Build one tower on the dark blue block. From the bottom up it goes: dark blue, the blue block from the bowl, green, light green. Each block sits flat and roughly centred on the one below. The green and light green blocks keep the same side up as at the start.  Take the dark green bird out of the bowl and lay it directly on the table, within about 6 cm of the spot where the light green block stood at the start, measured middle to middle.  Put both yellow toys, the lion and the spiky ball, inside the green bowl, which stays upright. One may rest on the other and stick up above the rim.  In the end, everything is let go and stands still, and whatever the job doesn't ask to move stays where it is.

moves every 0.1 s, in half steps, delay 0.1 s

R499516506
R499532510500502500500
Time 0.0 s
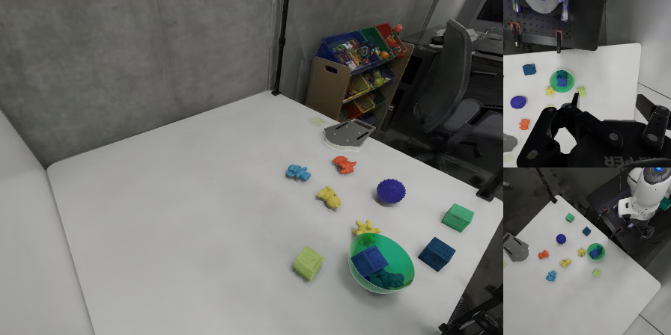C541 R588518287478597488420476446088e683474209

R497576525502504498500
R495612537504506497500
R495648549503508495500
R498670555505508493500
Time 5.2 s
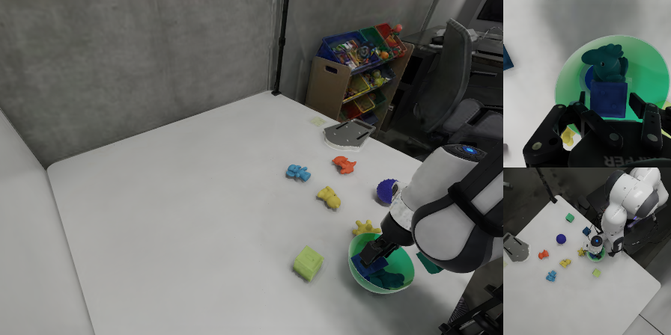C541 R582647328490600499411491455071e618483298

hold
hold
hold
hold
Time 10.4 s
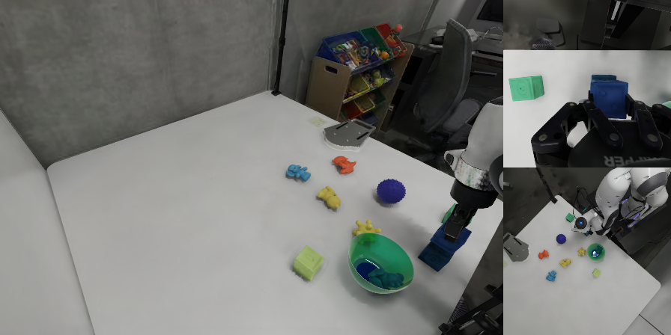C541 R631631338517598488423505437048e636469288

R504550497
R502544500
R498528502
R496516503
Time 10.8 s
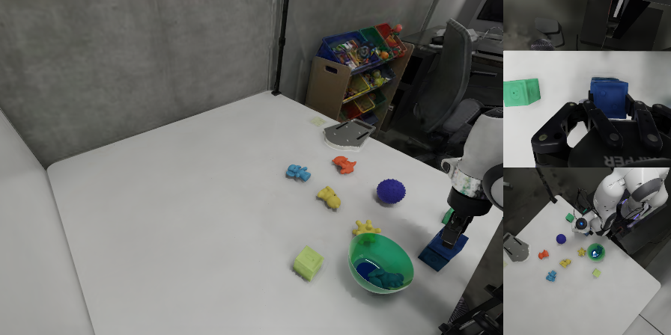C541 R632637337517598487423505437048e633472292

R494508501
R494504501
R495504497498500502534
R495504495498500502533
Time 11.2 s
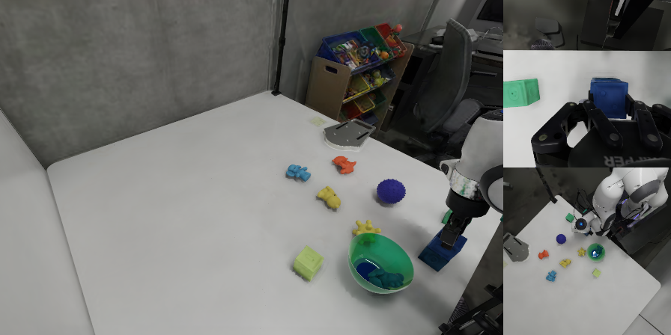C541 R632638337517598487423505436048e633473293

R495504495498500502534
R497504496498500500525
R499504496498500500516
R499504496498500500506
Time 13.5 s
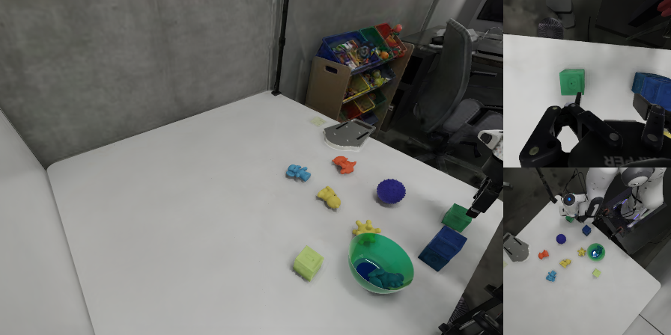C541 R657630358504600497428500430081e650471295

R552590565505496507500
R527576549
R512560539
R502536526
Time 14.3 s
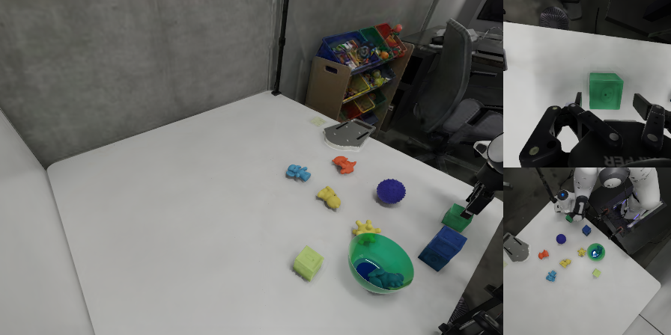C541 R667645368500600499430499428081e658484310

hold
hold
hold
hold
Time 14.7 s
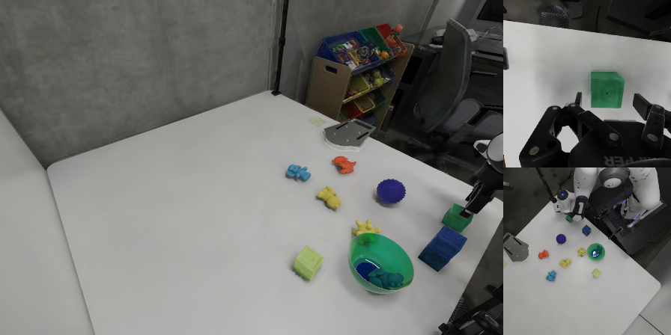C541 R667644369499600499430499429081e658484310

hold
hold
R498512500
R496522503
R496536503
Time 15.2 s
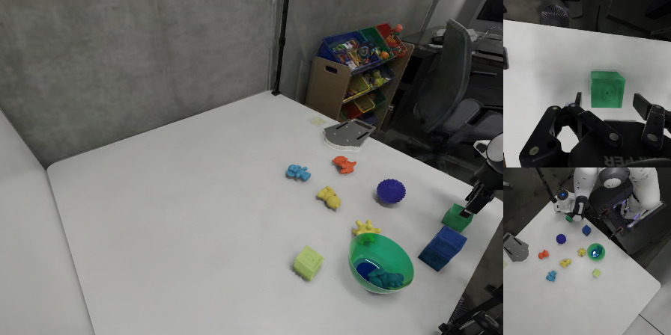C541 R667645369499600500430499429081e658485310

R497548505
R498544502
R498536502
R501522504
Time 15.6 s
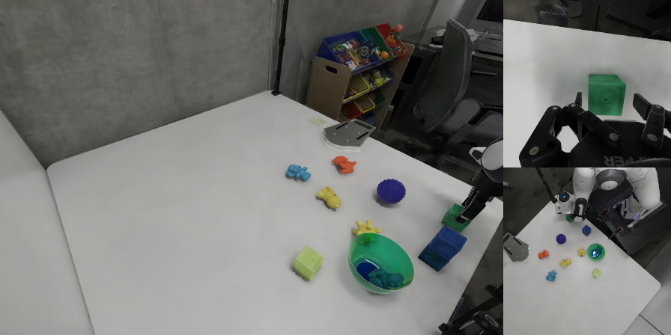C541 R666650368500600500430499428081e658488313

R501510508
R501504510
R501500510
R501500508
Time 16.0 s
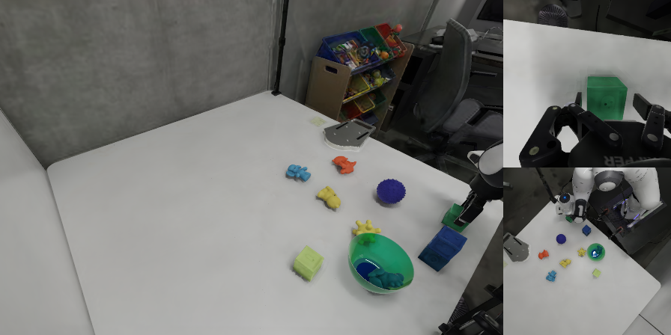C541 R666652367500600500430500428081e659489314

R501502506
hold
hold
hold
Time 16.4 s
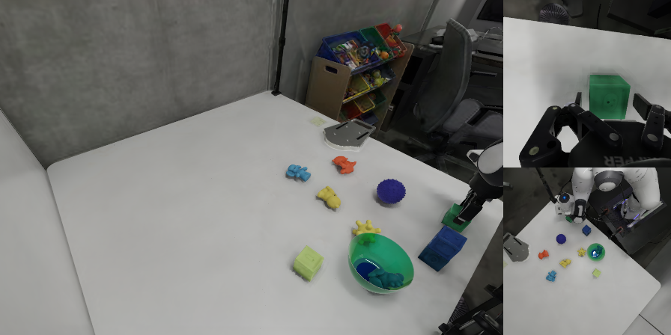C541 R666652369500600500430500428081e659490314

hold
hold
hold
hold
R498496498500500500460
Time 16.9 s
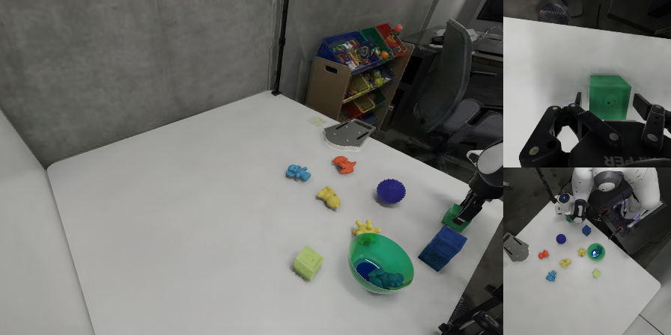C541 R666653369500600500430500428081e659490315

R498496498500500500460
R498496498500500500460
R500496498500500500460
R500496498500500498460
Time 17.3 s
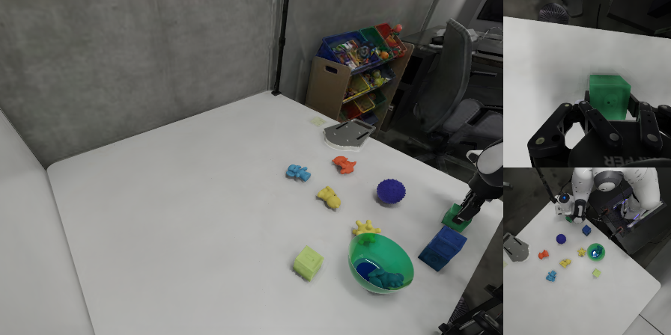C541 R666653369500600500430500428054e659490315

R500496498500500498460
R499484494500500498460
R499470490500500498460
R499434490
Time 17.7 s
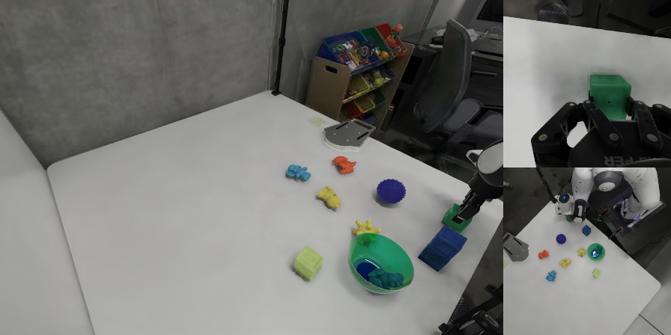C541 R666652369500600500430500428048e659489314

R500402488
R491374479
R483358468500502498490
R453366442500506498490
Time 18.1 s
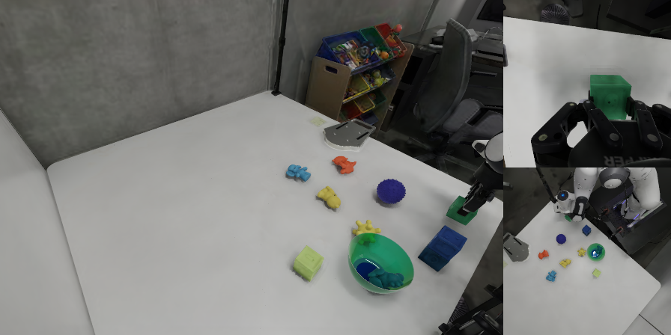C541 R665642369499600500430500428048e657482308

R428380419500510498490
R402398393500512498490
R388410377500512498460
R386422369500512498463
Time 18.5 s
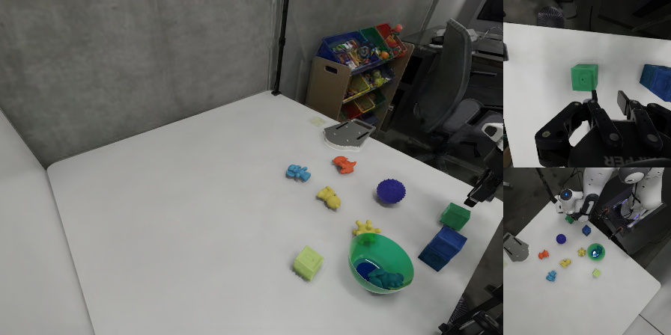C541 R654626361499600500428499431034e652470293

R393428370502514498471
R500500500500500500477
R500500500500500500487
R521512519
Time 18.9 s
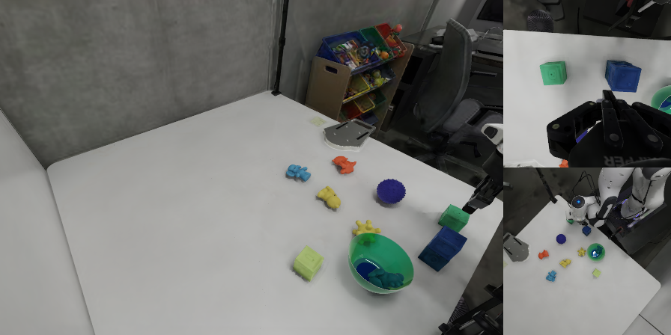C541 R640619348498600500426499433002e648463280

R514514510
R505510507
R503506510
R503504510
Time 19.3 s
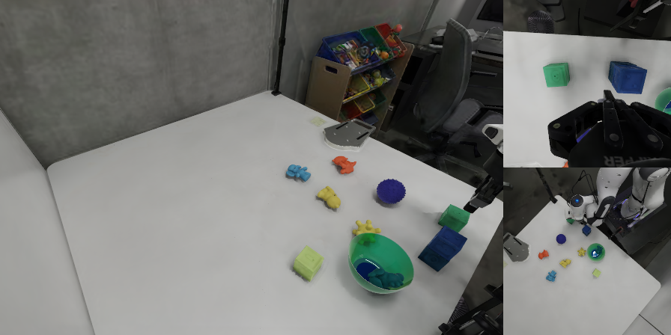C541 R642620349499600499426498433000e648464282

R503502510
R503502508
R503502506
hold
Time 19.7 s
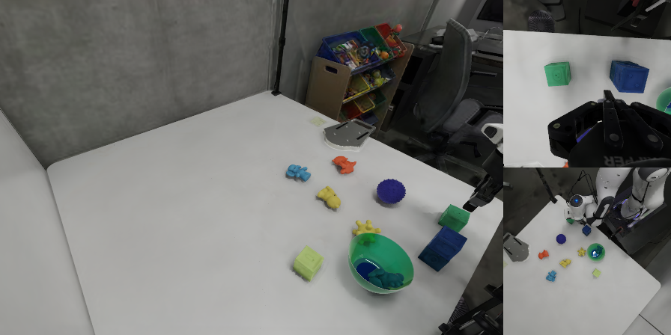C541 R642620350499600499426499433000e648464282

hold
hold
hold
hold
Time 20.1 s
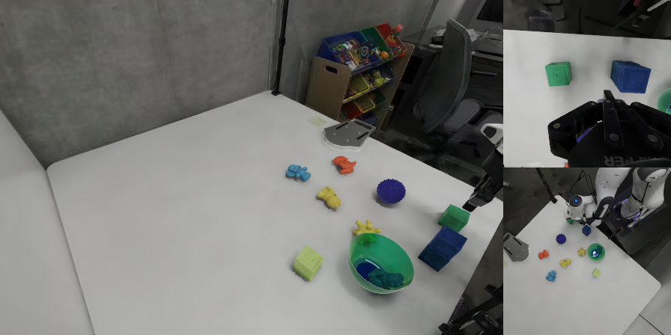C541 R642621351499600499426499433000e648464283

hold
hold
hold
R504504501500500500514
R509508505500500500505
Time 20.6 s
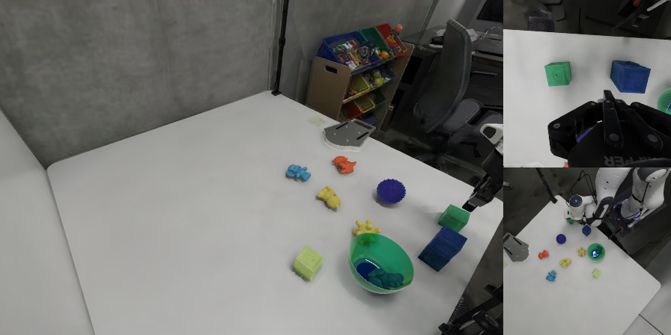C541 R642621351499600499426498433002e648464283

R518518514500498500515
R527528522500496500506
R539538531502494500525
R546546538502494498516
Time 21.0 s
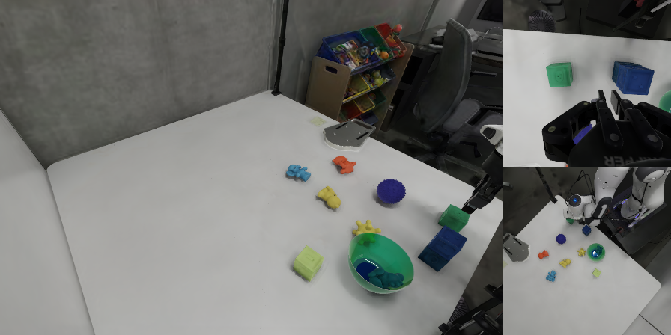C541 R644622351499600498427498432018e648465285

R549552544504494497529
R547554546504494499521
R547554546504494499527
R545554546504494499518
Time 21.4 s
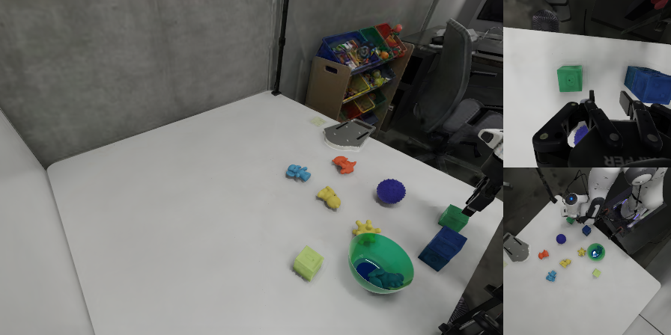C541 R651628356500600498429498430046e649469292

R541556547504494499528
R539558547504494499521
R535562546504494501516
R534566544504494501507
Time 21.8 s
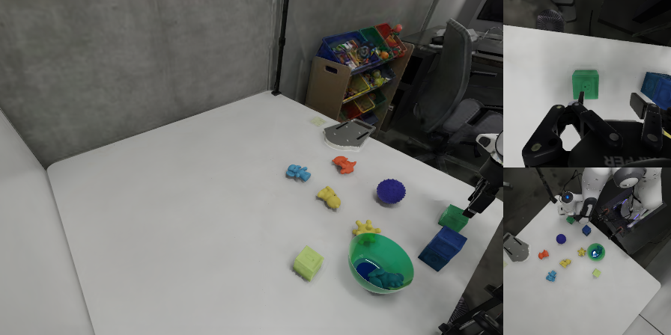C541 R658635361501600498430499428075e652475300

R525560537504496501505
R518552530
R507534523
R498520516507498503500
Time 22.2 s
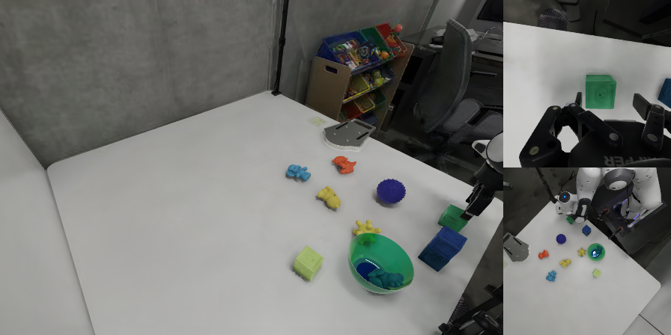C541 R663642365501600497431499427081e654481307

R494510513507500503500
R493504509
R495502507
R495504507
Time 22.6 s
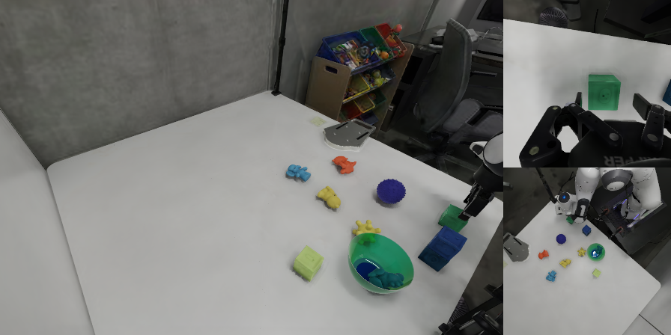C541 R663644366501600498432499427081e655483309

R497504505
R498504500
hold
hold
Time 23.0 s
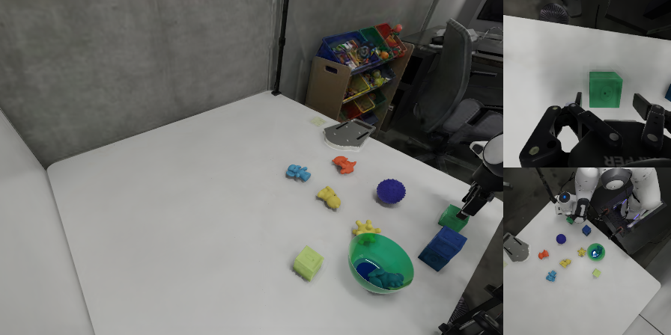C541 R663644367500600500431500427081e656483309

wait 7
R501504504
R501512508
R501526508500498498500
R499540510
R499546510
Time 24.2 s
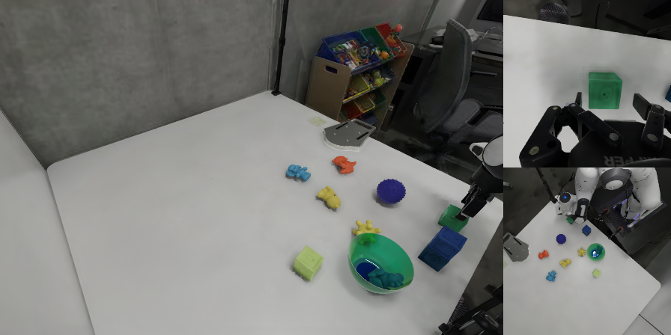C541 R663645367500600500432500427081e656484310

R500546512
R499538510
R499528506
R499518508
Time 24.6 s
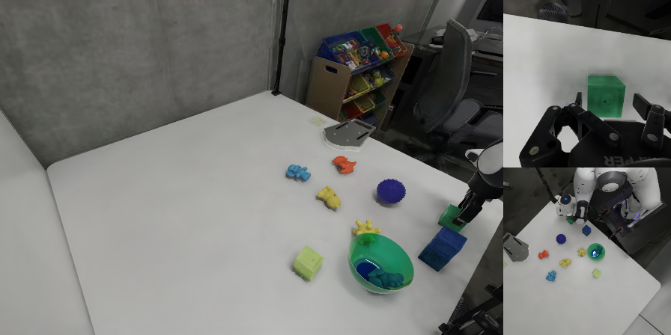C541 R663651366500600500432500427081e656487313

R499512508
R499508510
R500506512
R499506510
R499506510
R499506508
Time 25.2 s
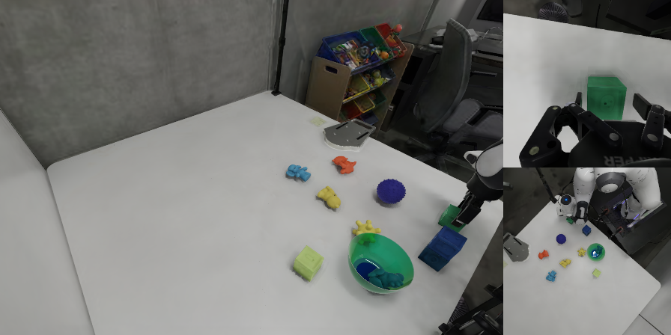C541 R663652366500600500432500427081e656488314

R499506506
R498506502
R498502500
hold
